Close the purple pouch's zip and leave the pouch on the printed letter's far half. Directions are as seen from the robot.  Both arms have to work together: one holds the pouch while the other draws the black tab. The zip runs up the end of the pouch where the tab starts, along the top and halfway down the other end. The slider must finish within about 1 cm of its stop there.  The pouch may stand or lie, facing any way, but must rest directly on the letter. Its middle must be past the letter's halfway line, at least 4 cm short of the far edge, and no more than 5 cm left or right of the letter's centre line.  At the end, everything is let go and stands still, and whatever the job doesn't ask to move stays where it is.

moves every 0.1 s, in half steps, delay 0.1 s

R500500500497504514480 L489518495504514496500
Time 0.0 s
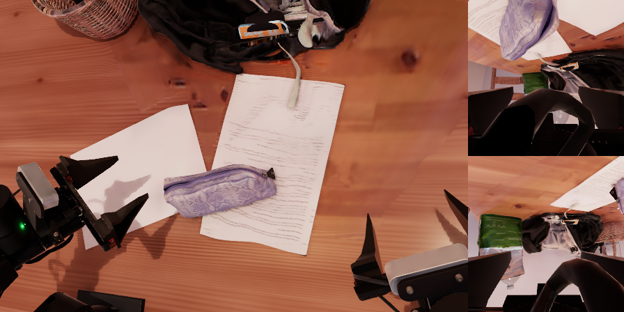C564 R495646268473544586404493473088 L398644283562554557430505571089

R500500500495506529480 L479536492507528491500
R498498500494508539469 L479542486509540489500
R494496501494508541478 L482536484513544487500
R494498501492508541468 L484536481515546487500
R496498500492508541478 L484540481515546487500
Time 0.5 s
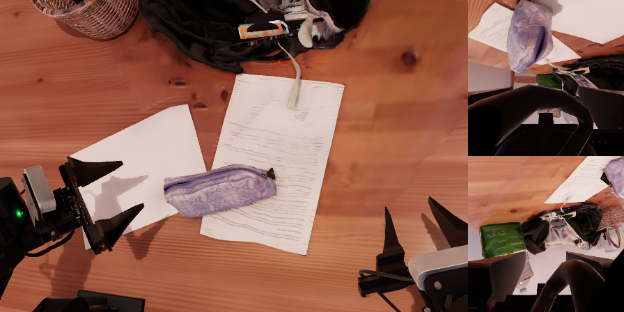C564 R495647268468541585407470480045 L392654282576548544446508584089

R498496500492506541489 L488540481515544487500
R496496500490506541500 L492538483517544484500
R494496499489504537500 L499544486515536487500
R496498500491504533500 L503544488513528489500
R498498500492504527500 L503536492511520491500
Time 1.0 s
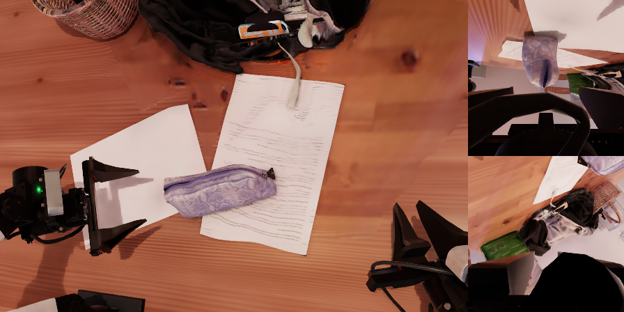C564 R495646268461537585419442488029 L389666280590538521475506597089

R498498500496502516500 L503518494507510491500
R498500500497502514500 L508512495505508493500
R498500500495502513500 L508514497501508492500
R498498500495502513500 L508518497501508494500
R500498502497500510500 L508512495501506494500
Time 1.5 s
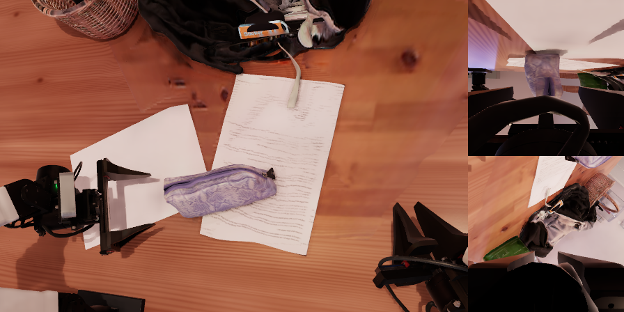C564 R495646268459535584427432493029 L390673279593535514485502599089

R500498502499500510500 L508510497501504494500
R498498500499500510500 L508510497499504492500
R498498500497500508500 L508508497499504494500
R500498500497502508500 L508508497499504494500
R500498502499502506500 L506504497497502494500
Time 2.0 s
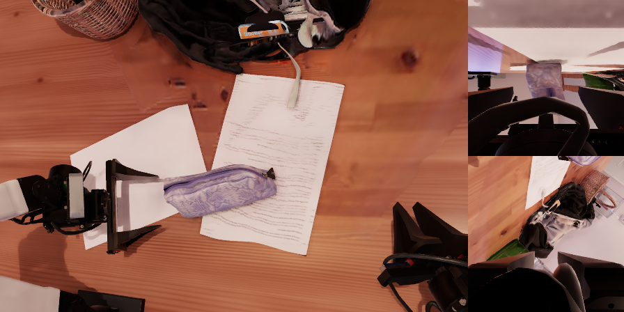C564 R495646268457534584432427494029 L391677279594534510489500599089

L504500498497500494500
L504496498
L504494496
L504494496497500494500
L504494496495500494500
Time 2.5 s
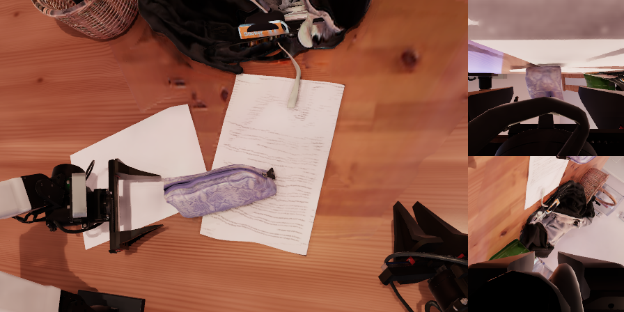C564 R495646268457533584433426495029 L391678279594533510490500599089

L502496496
L502496498
hold
hold
hold
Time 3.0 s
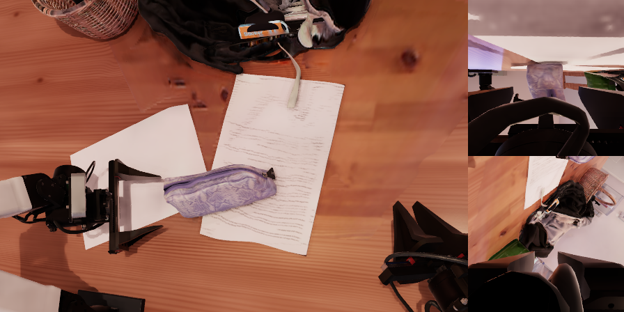C564 R495646268457533584434425495029 L391677279595531509490502599089

hold
R500500500495502513500 L520510500
R500500500492502523500 L534516503
R498498498492502523500 L533516509
R498498498492502523500 L525512514
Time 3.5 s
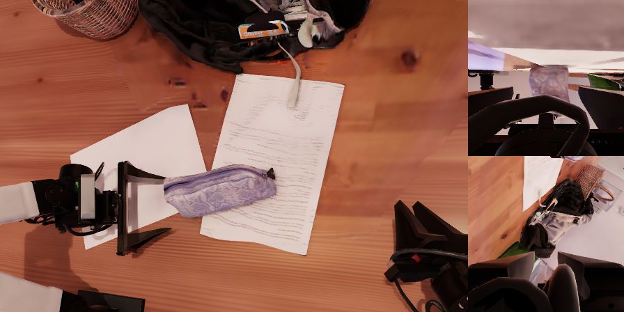C564 R495646268455532583440420498029 L396679278595531508491503600089

R498498500492502521500 L523510510
R498498500492500519500 L521506510
R498498498494500517500 L517504510
R498498498497500510500 L511504509
R498498500495502513500 L509504507
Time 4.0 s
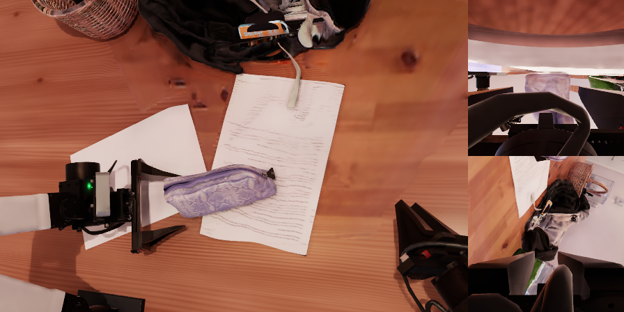C564 R495646268451530582453412504029 L401681279595531508490503599089

R500498500494502517500 L511504507
R500498500492502519500 L513504507
R498498498492500519500 L513506507
R498498498490500525500 L507506507502498504460
R498500500485502532500 L501504508504498504460
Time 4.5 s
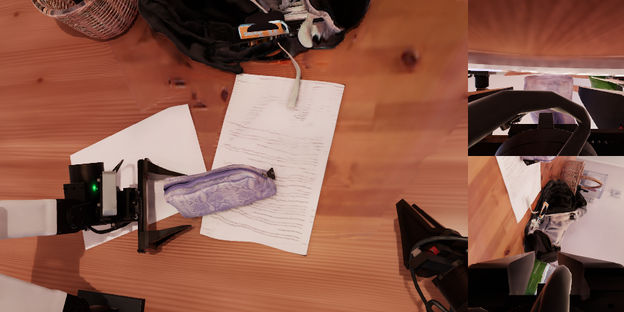C564 R495646268449528581466407510029 L404682279595530508491503599081

R498498500483502536500 L499502506504498504460
R498496498483502538500 L498502504502498502460
R498496498481500538500 L498504504502498502460
R496498498479500538500 L498502504502498502460
R496498498488500523500 L498502504502500502460
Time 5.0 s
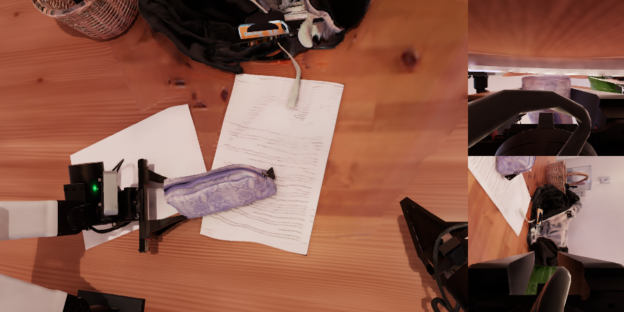C564 R494646268443524579494403524029 L404682279595531509490503599054

R498498498495500511500 L498502504
L498502502
hold
hold
hold
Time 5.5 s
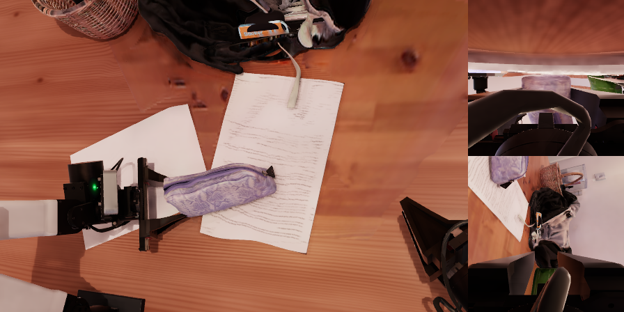C564 R494646268441522578501404528029 L404682280595531509490502599054

R500500500493500513500 L500476500
R500498500484500526500 L502448502
R492500505479498534500 L510428501497496510490
R485502507479498536500 L520426498490494519490
R473506517479498536500 L524430500484490526490
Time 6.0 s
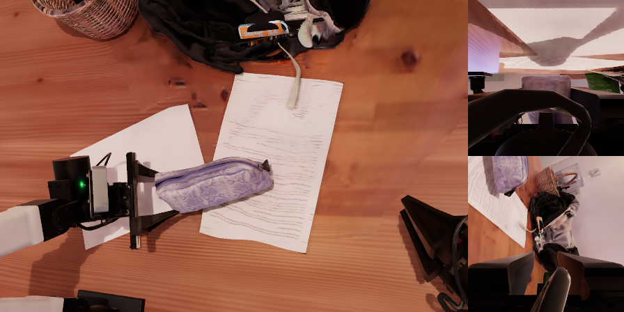C564 R494646268438520575516409538029 L404673281592538511488499599054

R464510523477500536500 L524434502483488530490
R455512534477502534500 L526434502483486532490
R452512543477504534500 L526434502483486534490
R448512547479504532500 L524436502485486532490
R448510547481504532500 L522438500487486529490
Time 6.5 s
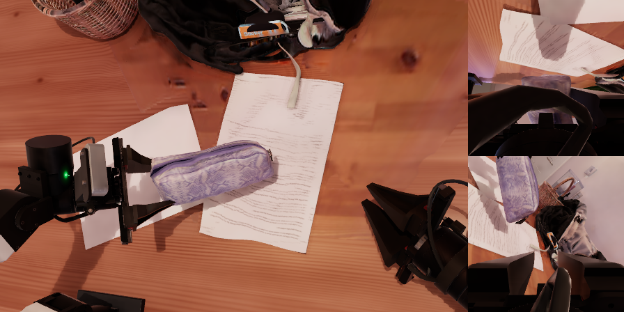C564 R482651274429517569537427557029 L410657282576563514479503598054

R465502533490506523500 L516458499490490521490
R465502533490504523500 L516456501490490521490
R451510539484502526500 L520446502490490525490
R463504532488502521500 L518450502494492517490
R465500533488502523500 L518452500492490521490
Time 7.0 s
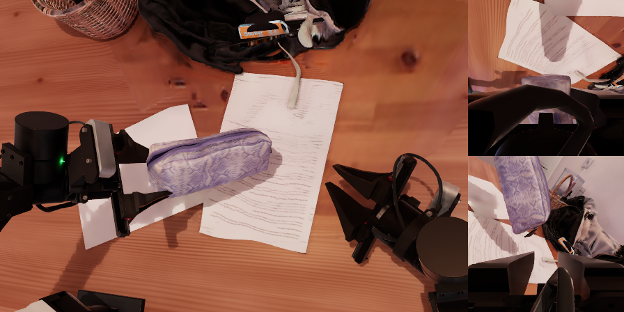C564 R470656282426515566549445567029 L415646283559579515471504596054

R453510536480500528500 L524442502490490527490
R468506525484502522500 L518454502494492517490
R478500520486502521500 L512462499494492517490
R478504520484500520500 L514458501492492519490
R476508518482498520500 L520454500494492517490
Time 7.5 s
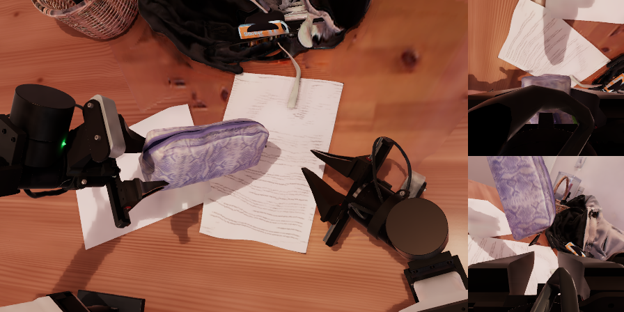C564 R462658288424510564557463573029 L418636284541590513465503594054

R487504511489500513500 L510472497495494511490
R492504505491500511500 L508478497497494508490
R494502505491500511500 L512474501497494508490
R494502505489500511500 L514474501497496506490
R496502502491500509500 L510478499497496506490
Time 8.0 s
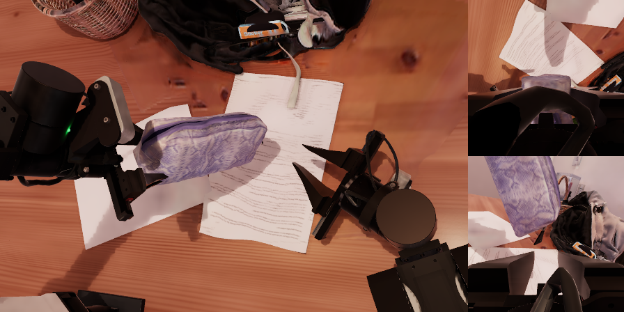C564 R459659290422508562559475577029 L421630285530595511461501592054

R496504500491500507500 L508480497498496504490
R496504500491500507500 L510480499498496504490
R496504502493498507500 L510480499498496504490
R496504502493498507500 L510482499498496504490
R496502500494498505500 L506488497
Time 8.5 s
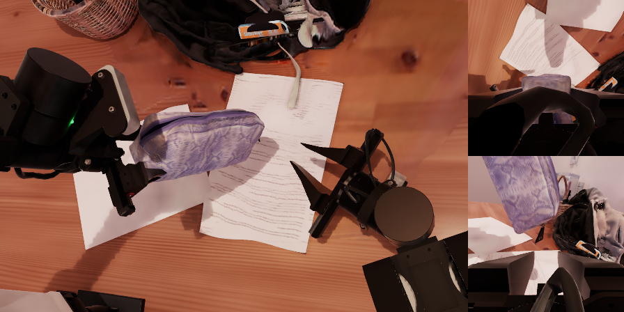C564 R459659291421507561560483578029 L422626285523597511459500591054

L506494499
L506494499
R500504498 L508494499
R500504498 L506494499
L506494499
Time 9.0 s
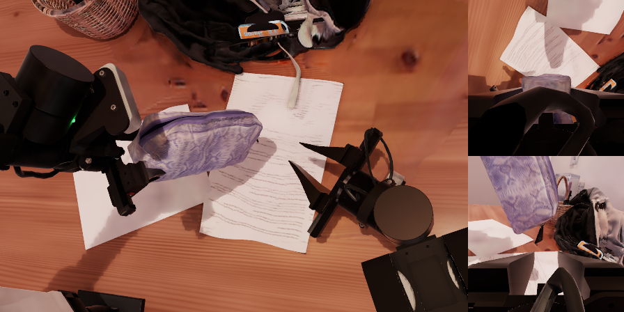C564 R458659291421506561560484579029 L422625285522597510458500591054

L506494501
L506494499
L506498499
hold
hold
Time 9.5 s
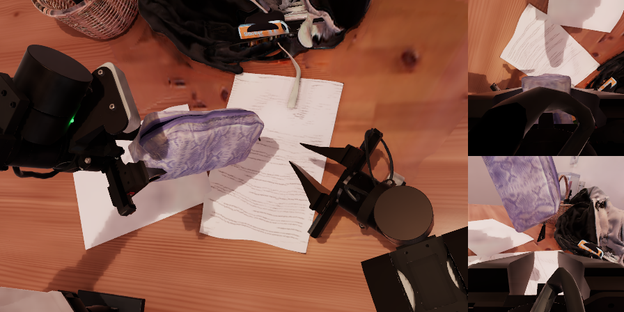C564 R458659291421507561560485579029 L422625285523597511458500591054

hold
hold
R479504514
R456508526
R449508533
R457510530
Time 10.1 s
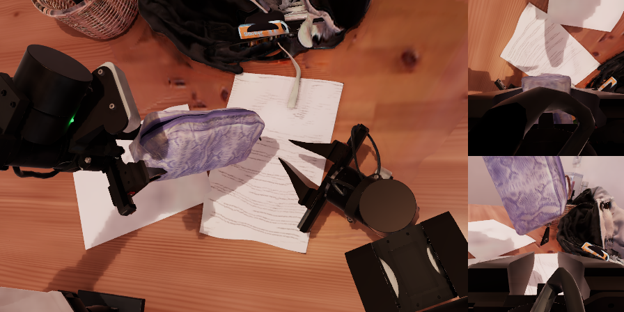C564 R453660294420506560558485580029 L423625285523597511458500591054

R472508523
R478506520
R478504520
R483504514
R487504511
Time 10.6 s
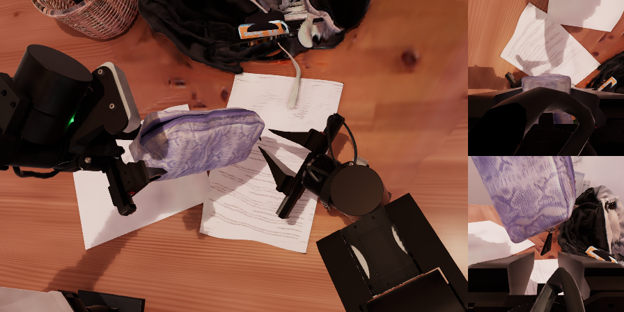C564 R445661298420507560559485579029 L423625285523597511458500591054

R489504513
R489504513
R489504511
R491502509
R499502506500502500471
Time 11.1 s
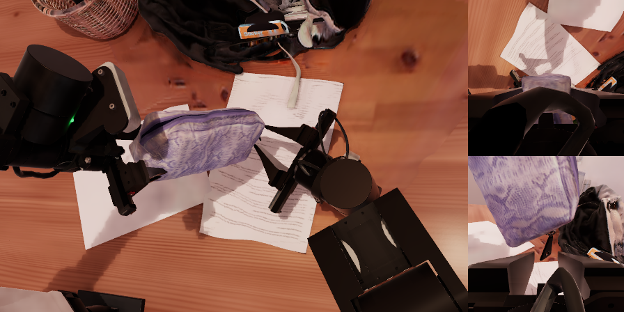C564 R443661301421507560559485579029 L423625285523597511458500591054

R503502508500502500471
R505500508500502500486
R500496504
R500496504
R500498504
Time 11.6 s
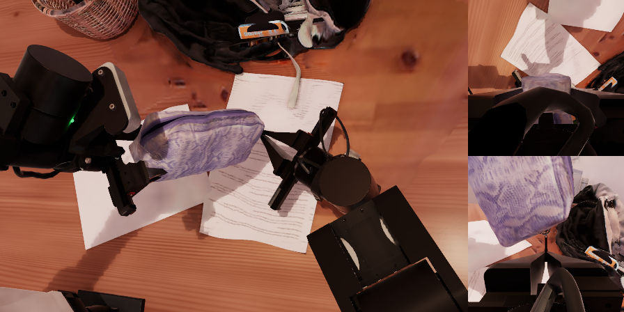C564 R443662302422507562560485578002 L423625285523597510458500591054

hold
hold
hold
hold
hold
hold
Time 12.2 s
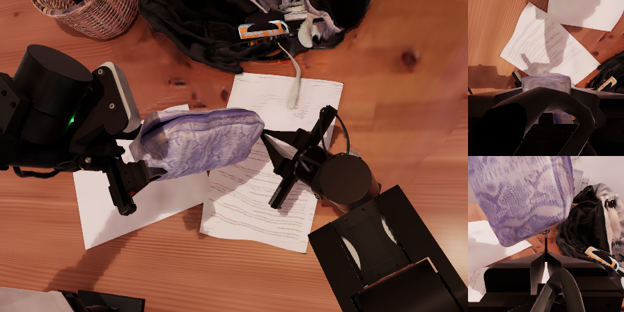C564 R443662302421507561560485579002 L423625285523597511458500591054

hold
R507500505505496487499 L498504500500502498490
R513502507512492475499 L498508502
R519510512515490468499 L500520504501502492490
R523516514515490468499 L501530506503502488490
R528518520515490468498 L501540510506504481490
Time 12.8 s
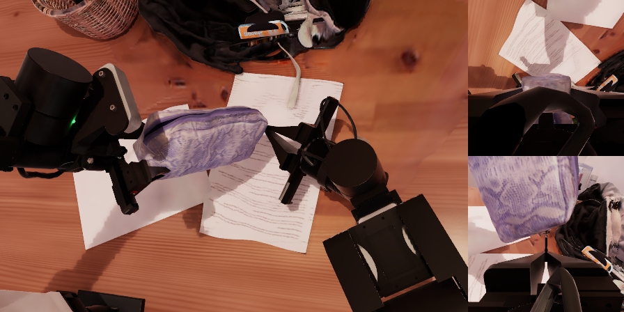C564 R446663304419515557552472581002 L423627286527595512458501591054

R532520521515490466498 L503546514508504479490
R534522525517490466498 L504552518508506475490
R537524527517490466498 L504558520510506473490
R537524527517488468498 L504564520511506471490
R537524527517488466498 L506566520511506471490
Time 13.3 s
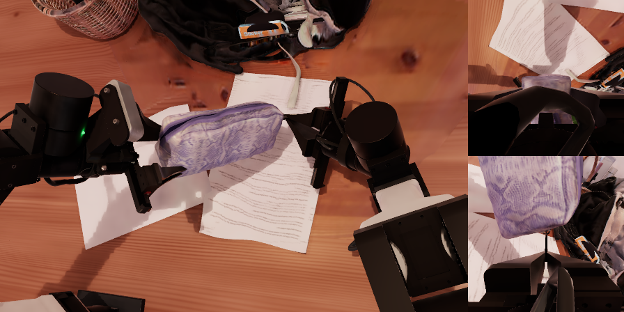C564 R453669309420530552535452581002 L423640289546587517461503592054

R535524527517490466498 L506566522513506469490
R533524527517490466499 L506568522513506467490
R522516516512494479499 L503540516510506479490
R520514516510494479499 L503540516510506479490
R524516522514492473499 L504556518512506473490
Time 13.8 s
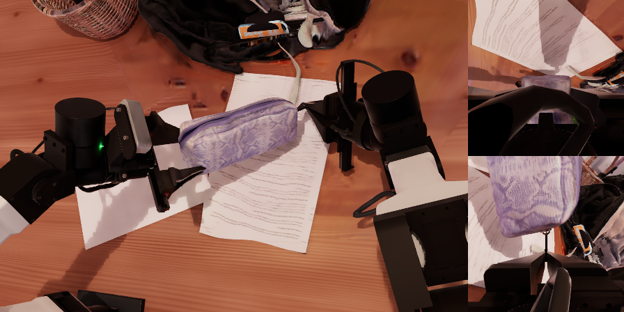C564 R460673314424541550517438577002 L424655293565573521465504593054

R520514516510494479499 L505540514508504479490
R518512516510494477499 L505540516508504479490
R518514522514494473499 L504552520512504473490
R518518520515492466499 L504562520513504469490
R516514519515492468499 L504552518511504471490
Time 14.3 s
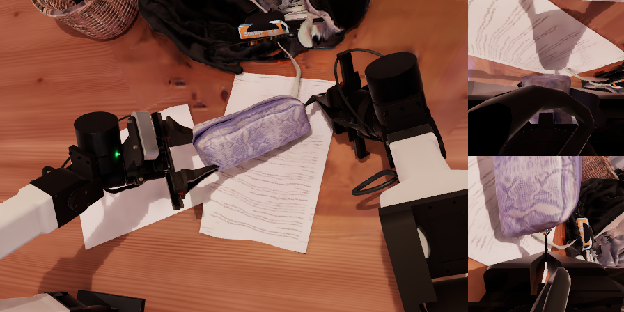C564 R463677318429551548499431572002 L424668297579557523469505595054

R511506515512494477499 L501530514508502481490
R509506513510494479499 L501524510506502483490
R509508511510496477499 L501526510507502485490
R509510509510496477499 L501524508505502486490
R507506509506498483498 L499514506503500490490
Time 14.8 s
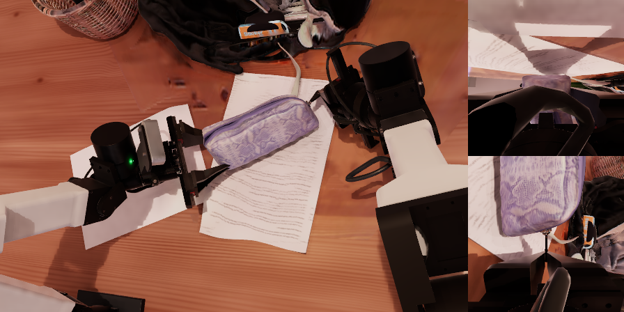C564 R465678320435558548483427566002 L425677299587542524472504596054

R507504509507498485498 L499510506503500492490
R507506507506498483498 L499512506503500492490
R507506507508498481498 L498514504503500492490
R507506507508498481498 L498512504503500492490
R507504505507498485499 L498508504503500494490
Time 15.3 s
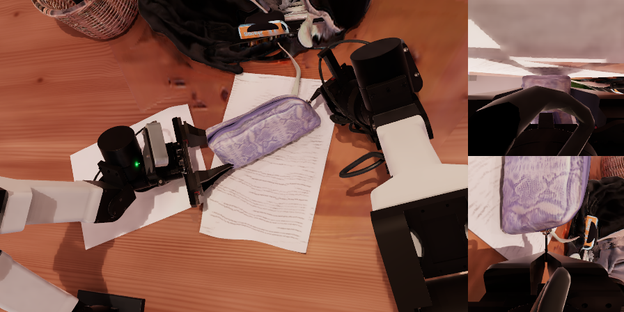C564 R465678322439562549473425561002 L425681300590536524472504596054

R509502505508496477498 L498506502
R509502505511494469498 L498508502502500496490
R511504505508498475499 L498508502
R510506503503500486498 L498506500
R508508499499502492498 L498506498
